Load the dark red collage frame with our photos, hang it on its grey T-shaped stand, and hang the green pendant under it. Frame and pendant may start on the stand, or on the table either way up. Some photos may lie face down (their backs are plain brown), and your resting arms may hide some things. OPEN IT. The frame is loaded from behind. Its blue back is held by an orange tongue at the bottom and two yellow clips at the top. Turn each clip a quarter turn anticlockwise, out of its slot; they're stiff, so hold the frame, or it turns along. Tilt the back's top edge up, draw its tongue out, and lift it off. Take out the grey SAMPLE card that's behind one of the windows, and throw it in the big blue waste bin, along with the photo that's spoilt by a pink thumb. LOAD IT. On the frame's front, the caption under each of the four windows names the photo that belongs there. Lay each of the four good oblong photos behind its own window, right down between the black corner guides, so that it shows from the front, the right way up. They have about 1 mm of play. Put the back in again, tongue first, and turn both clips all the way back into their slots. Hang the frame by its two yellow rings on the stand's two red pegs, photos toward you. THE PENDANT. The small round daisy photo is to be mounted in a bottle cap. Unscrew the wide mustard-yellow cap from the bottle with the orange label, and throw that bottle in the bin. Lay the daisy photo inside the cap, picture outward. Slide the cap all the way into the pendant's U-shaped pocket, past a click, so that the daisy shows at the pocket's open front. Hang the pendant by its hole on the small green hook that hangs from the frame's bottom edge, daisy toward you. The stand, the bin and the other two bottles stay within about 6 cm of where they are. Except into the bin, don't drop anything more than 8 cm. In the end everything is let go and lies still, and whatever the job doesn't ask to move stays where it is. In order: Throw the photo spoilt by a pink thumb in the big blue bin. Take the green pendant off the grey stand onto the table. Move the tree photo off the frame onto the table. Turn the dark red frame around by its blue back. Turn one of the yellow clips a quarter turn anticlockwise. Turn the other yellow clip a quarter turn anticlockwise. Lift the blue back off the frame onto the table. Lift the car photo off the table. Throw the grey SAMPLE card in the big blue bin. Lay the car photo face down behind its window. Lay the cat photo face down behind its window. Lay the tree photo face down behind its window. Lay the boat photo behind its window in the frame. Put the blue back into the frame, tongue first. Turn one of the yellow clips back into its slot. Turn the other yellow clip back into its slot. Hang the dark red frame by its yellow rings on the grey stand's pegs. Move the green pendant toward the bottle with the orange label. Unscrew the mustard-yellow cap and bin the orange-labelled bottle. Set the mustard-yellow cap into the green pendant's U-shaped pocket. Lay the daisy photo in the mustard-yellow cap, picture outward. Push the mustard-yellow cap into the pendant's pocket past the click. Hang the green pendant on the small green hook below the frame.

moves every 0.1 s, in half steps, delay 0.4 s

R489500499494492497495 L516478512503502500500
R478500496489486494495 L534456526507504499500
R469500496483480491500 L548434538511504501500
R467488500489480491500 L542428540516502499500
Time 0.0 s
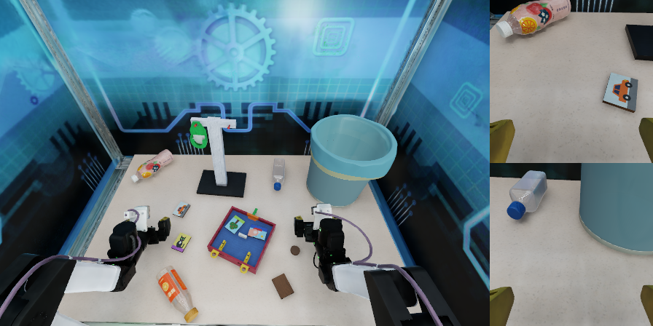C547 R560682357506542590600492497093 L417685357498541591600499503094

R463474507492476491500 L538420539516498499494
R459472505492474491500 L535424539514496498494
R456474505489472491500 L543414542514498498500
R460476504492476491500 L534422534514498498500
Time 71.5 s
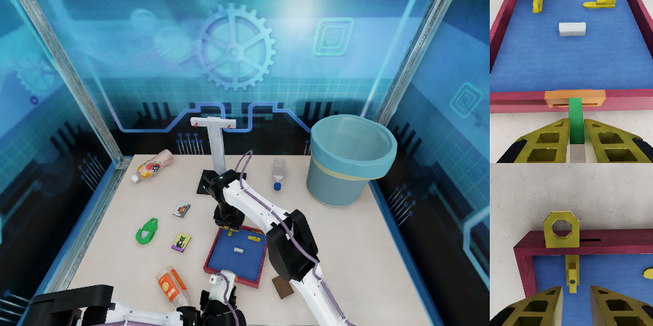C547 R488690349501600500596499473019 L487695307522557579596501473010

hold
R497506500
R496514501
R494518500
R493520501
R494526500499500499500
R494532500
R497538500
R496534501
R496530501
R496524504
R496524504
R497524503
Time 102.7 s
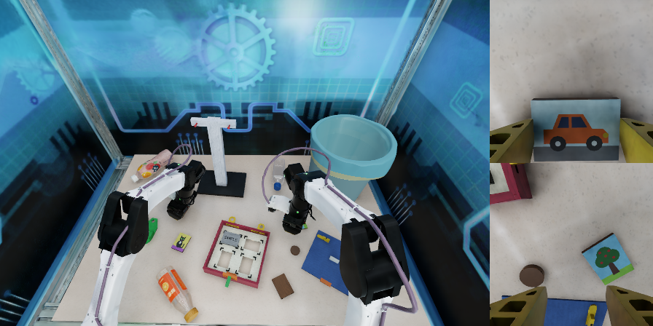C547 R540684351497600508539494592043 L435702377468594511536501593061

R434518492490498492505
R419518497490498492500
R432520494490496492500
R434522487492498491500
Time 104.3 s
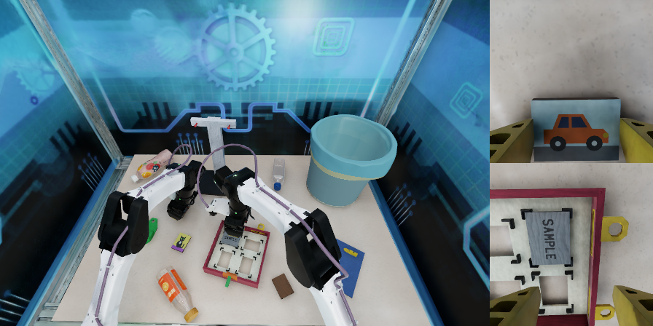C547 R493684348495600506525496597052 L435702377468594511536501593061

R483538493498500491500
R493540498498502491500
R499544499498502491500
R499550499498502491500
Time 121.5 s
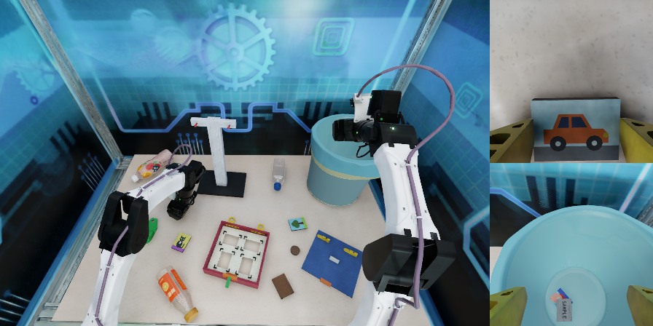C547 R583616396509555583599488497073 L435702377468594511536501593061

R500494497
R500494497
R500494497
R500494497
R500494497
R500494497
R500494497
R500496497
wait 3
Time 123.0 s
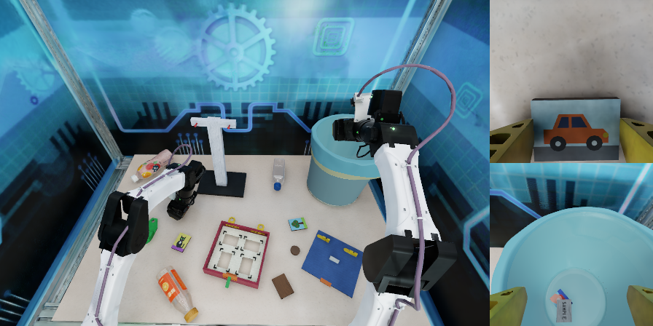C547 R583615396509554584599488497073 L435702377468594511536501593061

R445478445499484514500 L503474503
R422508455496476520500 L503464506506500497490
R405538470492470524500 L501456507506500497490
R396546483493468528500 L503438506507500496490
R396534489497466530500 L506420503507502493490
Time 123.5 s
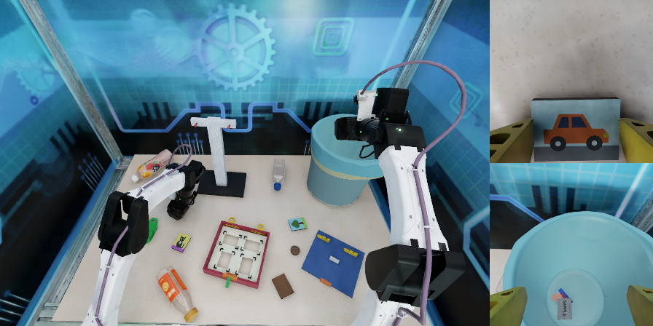C547 R581607389508550586599488498073 L435702377468594511536501593061

R403518488503468530500 L506414497505502493490
R402508486506468530500 L514410495508506482490
R399506486506466530500 L527408494511510471490
R404504489506468527500 L532418490510514467490
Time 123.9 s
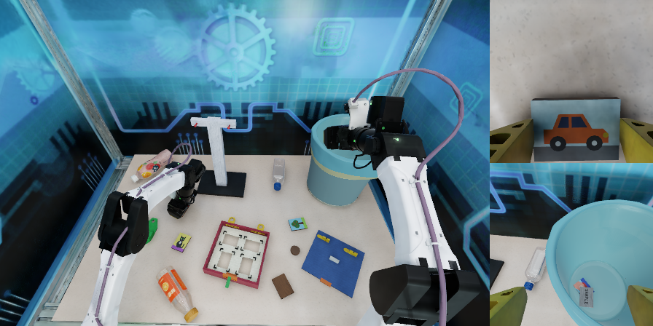C547 R568614384491555583599498512073 L436700378468594512536500593061

R403510494504466529500 L534432490512516462490
R401516492501464528500 L540446496513516458490
R410514493500466527500 L538456501513516458490
R407516492501466528500 L545448508516516456490
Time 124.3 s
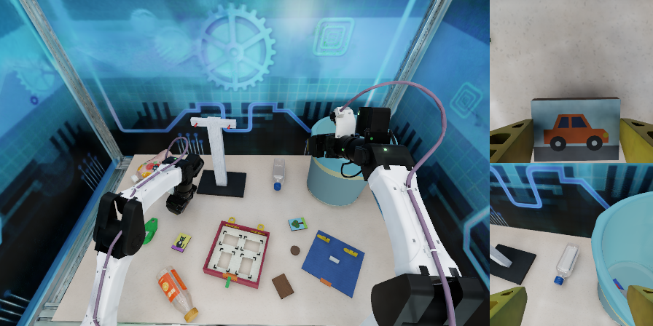C547 R557616381475552582597507525073 L437692378474595515537496593061

R404518492501464528500 L548442511519518453490
R410520493500466527500 L548440511522518456490
R408522494500464527500 L549438510521518454490
R408528497500464530500 L550436511522520453490
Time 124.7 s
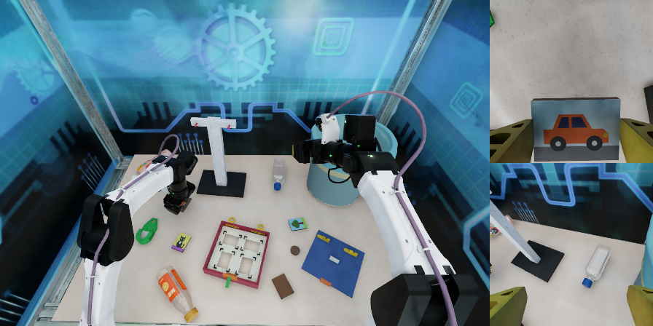C547 R543620379456548576590518541073 L441688375490598517541489590061

R417536497497466527500 L548438511522518456490
R412546498496466528500 L549436510522518453490
R411554503493464528500 L552432510524520452490
R416562506492466526500 L550432511525520453490
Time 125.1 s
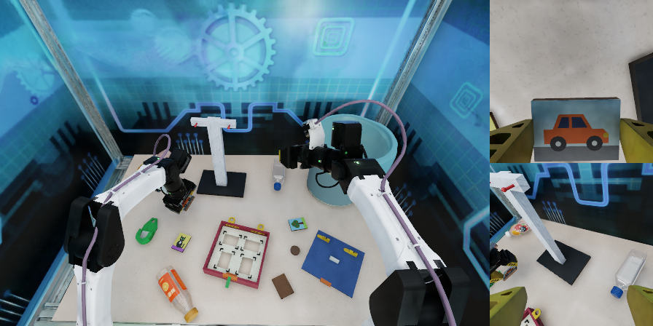C547 R531623378440541569580526554073 L445684375507597521543478587061

R415572504489464526500 L550428511527520452490
R415576501489462526500 L553424511527520449490
R421566499490464525500 L550424511525520453490
R418568496490462525500 L552422510527520452490
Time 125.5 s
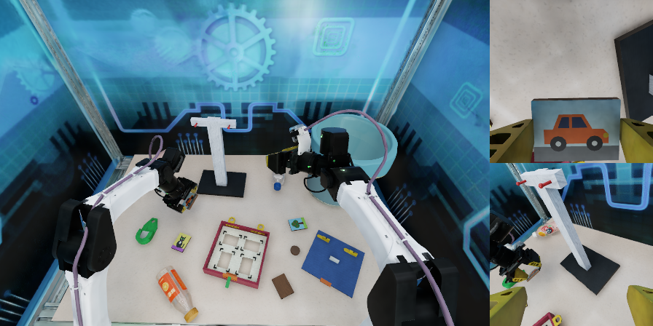C547 R521626376428533561569532565073 L449682374522595524543469585061

R418570493489460526500 L553418508530522449490
R425566492489464524500 L549420504528520453490
R423574489488462522500 L551414505528522450490
R420574486489460524500 L552410507531522448490
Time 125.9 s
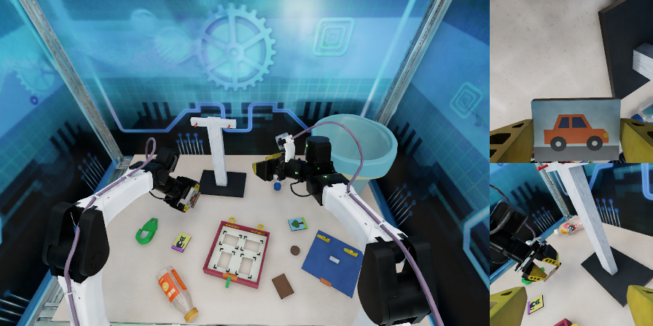C547 R509635376415525547553540575073 L454678374540588526540457581061

R430568488489464521500 L548414505529520452490
R429574484486460521500 L548410502530522449490
R429572481486458521500 L551406503530522446490
R437564484489462518500 L545406502528520450490
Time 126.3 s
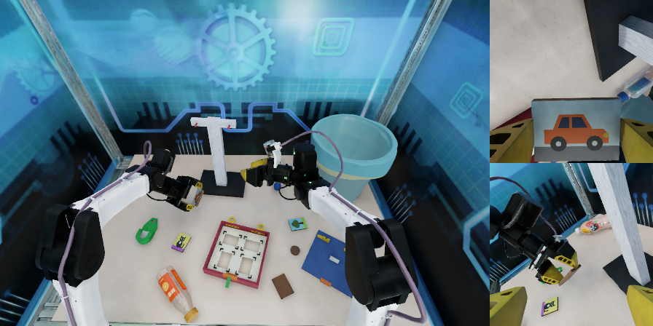C547 R498641375407515533536545582073 L458675374556578527536447577061

R455546489489474512500 L548402500530520446490
R476520495494484508500 L551394497531522442490
R489506499497490506500 L553392496531524439490
R491514502494492503500 L548390494531524442490
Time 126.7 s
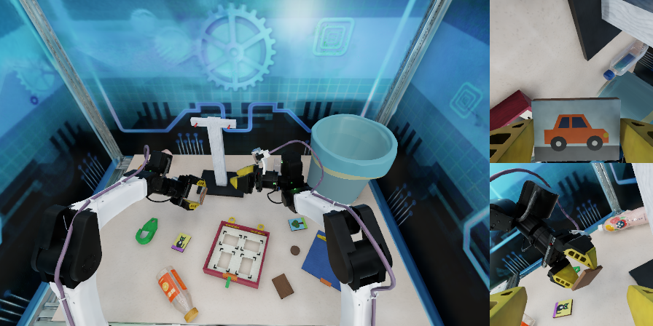C547 R488650373402507516517551584073 L463672374570566527531438572061

R491520502493492501500 L543392494532522446490
R491524505492494500500 L532406493528518459490
R493526504490496498500 L526412490526518463490
R494526503490498498500 L525416489523518466490
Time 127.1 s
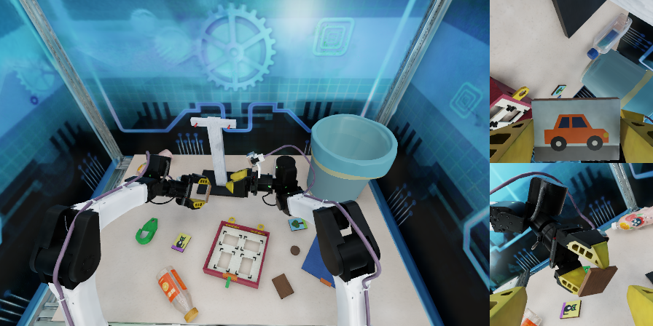C547 R486650371401503512512550586073 L468668374581552527522430567061

R494518500493498498500 L526424484523518466490
R496510498 L525428483522520467490
R497504500 L524432481521520470490
L521436481521518473490
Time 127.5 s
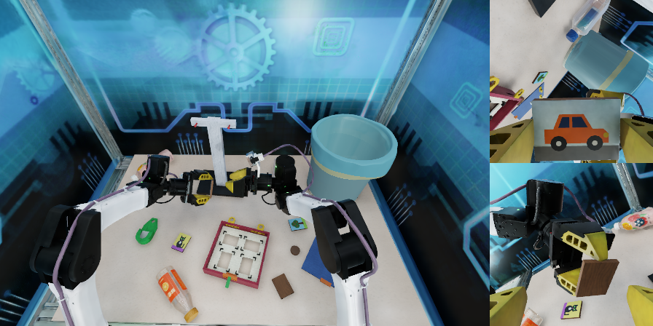C547 R486651372401502510510551585073 L472663375589537527513423563061

L517450480518518478490
R500504500 L512462481515516484490
R500506500 L511466482513514488490
R500504500 L508472482512514489490
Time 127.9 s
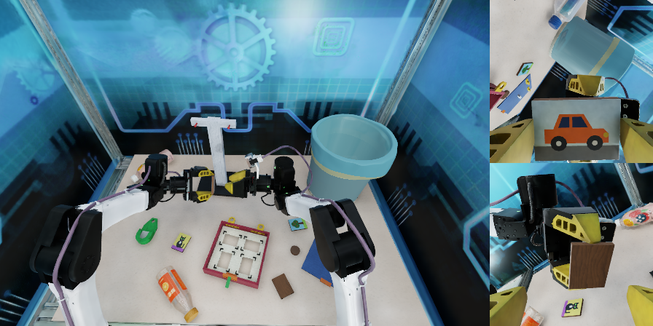C547 R485652372400503509509552585073 L474657376593525527505419558061

L508476482510514491490
L508476482510514491490
L507480483509512492490
L505484488507508493490
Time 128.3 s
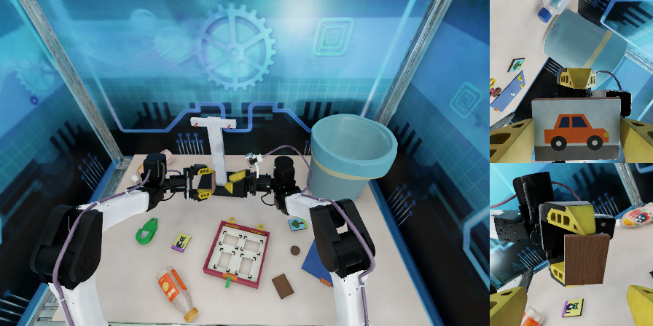C547 R485652372400503509509553584073 L474655376594522527503418557061

L503488492507506496490
L502490496
L501492499
hold
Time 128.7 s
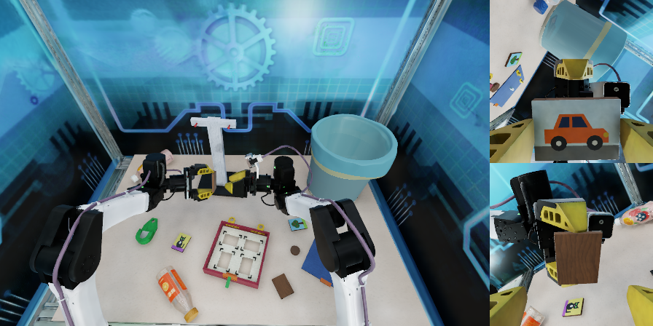C547 R485653372400503509509554584073 L475654374596519523503417555061

hold
hold
R490500501
R479500500
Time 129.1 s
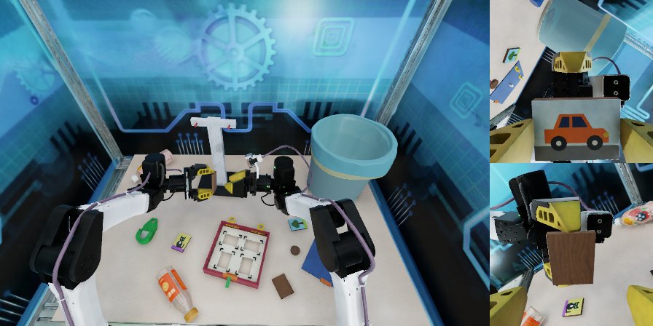C547 R485653372400503509509554584073 L475653373596517521503415553061

R470500503
R467498505501502501500
R470498508
R475498511501504501500
R482496513503506503500
R491494514503506503500
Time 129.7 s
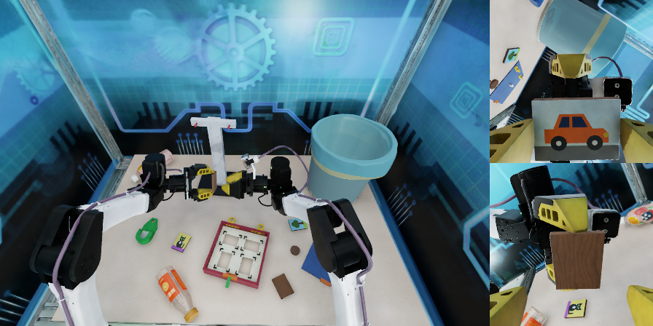C547 R481653371400503506507553584073 L475653373596517521503415553061

R491494514503506503500
R488490514506506503500
R484488512506506503500
R484488509506506503500
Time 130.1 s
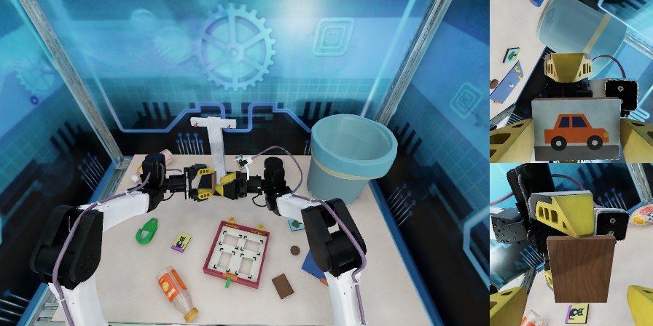C547 R477654370400503505506554584073 L475653373596517521503415553061

R491488511506506503500
R496490514506506503500
R499490514506506503500
R501490513506506503500
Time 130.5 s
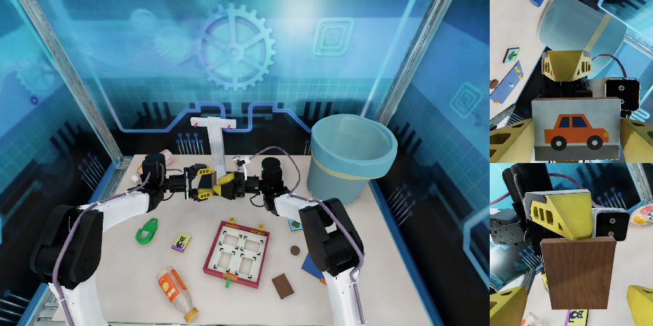C547 R475654370400503505506554584073 L475653373596517521503415553061

R502490511504506502500
R502490511506506503500
R501490510506504503500
R501490507
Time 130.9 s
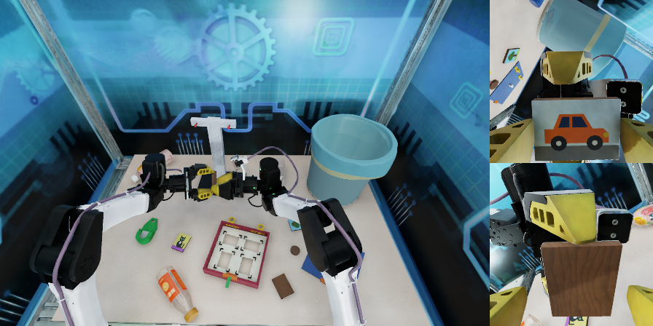C547 R474654370400503505506553584073 L475653373596517521503415553061

R501494504
R503496503
hold
hold
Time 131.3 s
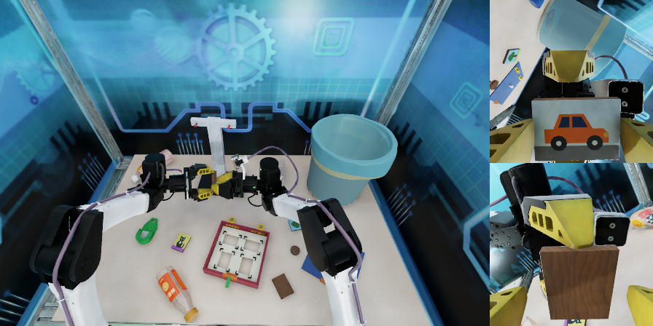C547 R474653371400502507507553585073 L475653373596517522503415553061

hold
R503502500499500499460
R500502500499500499460
R500502500499500499460
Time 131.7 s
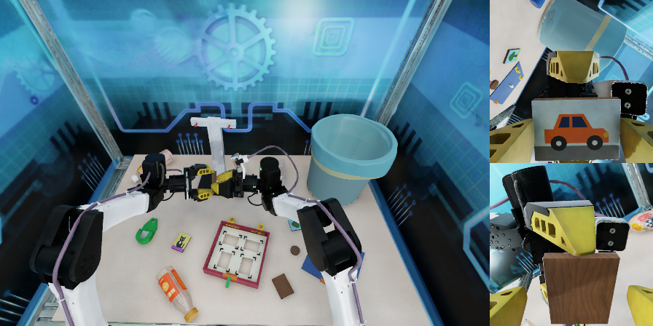C547 R474652372400502508507551585073 L475653373596517522503416554061

R500500497499498499460
R500500497499498499460
R500502497499498499460
hold
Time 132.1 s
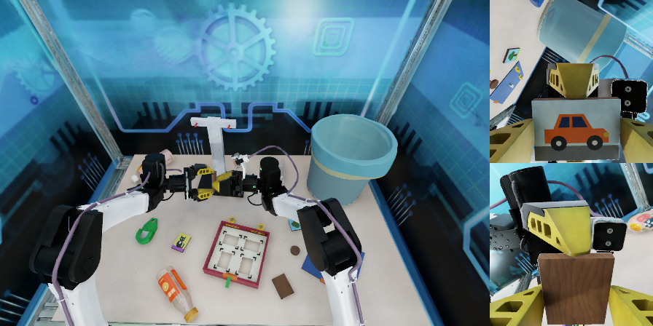C547 R474652372400502508508552585045 L475653373596517521503415553061

hold
hold
hold
L499500501500500500516
L499500501500500500516
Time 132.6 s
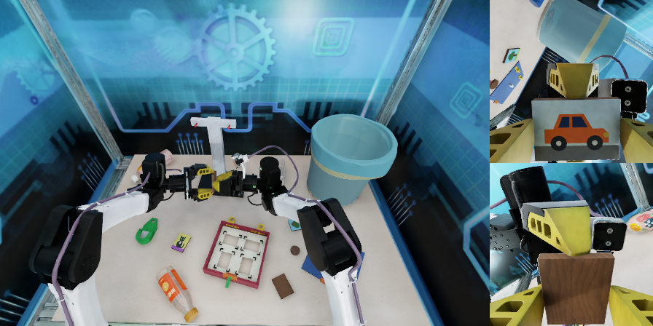C547 R474652372400502508508552585045 L475652373596517521503415553061

L499500501500500500514
hold
R500496497
R500496497
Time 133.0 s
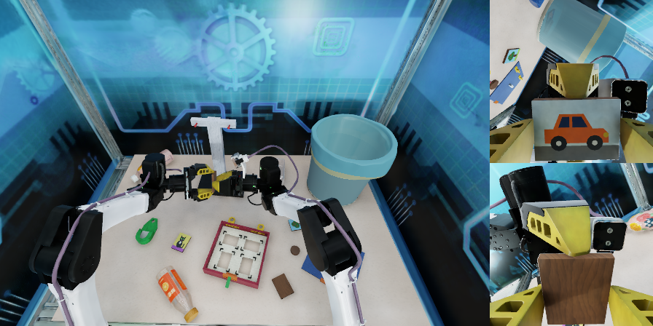C547 R474653372400502508508552585045 L475652373596517521503415553069

R511496498 L479498498
R524496497 L458494492
R525512483499510490490 L447496480506502513500
R527530470494520478490 L441502467514504525500
R526536460493526466490 L444510456521508535500
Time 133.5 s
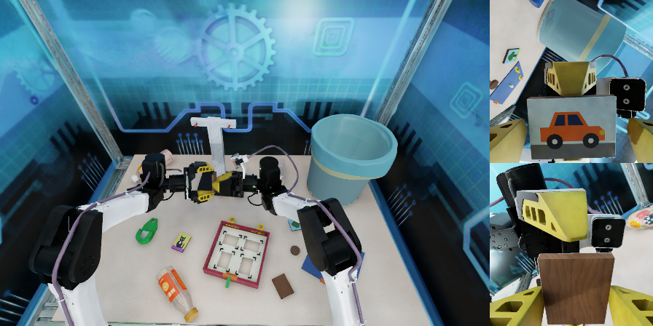C547 R474653372400503508508553584045 L475652373596517521503415553076

R522522464498528459490 L450518454523510541500
R519516467504524453490 L451528455522510545500
R513530461501520450490 L447536456520508546500
R515546457499516445490 L443538455522506548500
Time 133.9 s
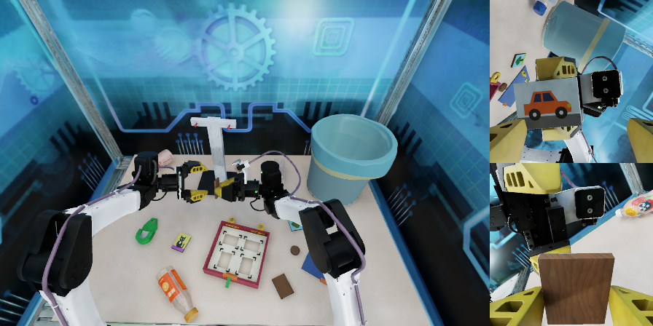C547 R477661369401512512517557581045 L468650371594524523511412546076

R521556457496512442490 L443536455522506548500
R523552457496508439490 L441530456522506548500
R525540462499504442490 L443528457522506548500
R520520466503500444490 L441530459522506548500
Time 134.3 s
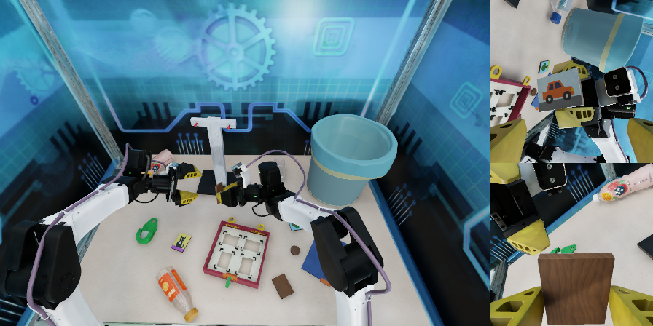C547 R478662365408532522536549579045 L462651365588540524532411531076

R520508468507496445490 L441532459522506548500
R522506467507492445490 L440536457522506548500
R523510466504488445490 L439544453519504548500
R524518464501486445490 L439550453516504548500
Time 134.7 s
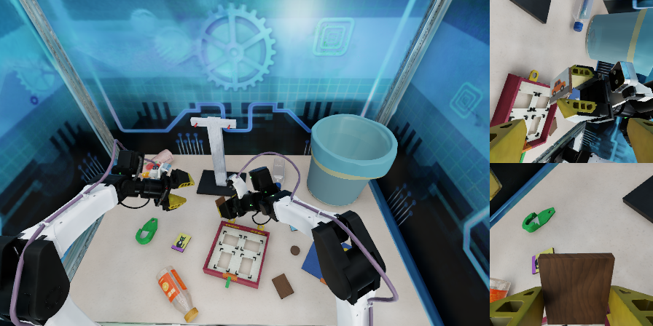C547 R481674359422559521551540577045 L455651360578555529553416516076

R526530463499484442490 L439548456516502548500
R527546462495482440490 L438546459517502549500
R530560459490482439490 L437546460517502549500
R533562459489480440490 L452542471510502534500
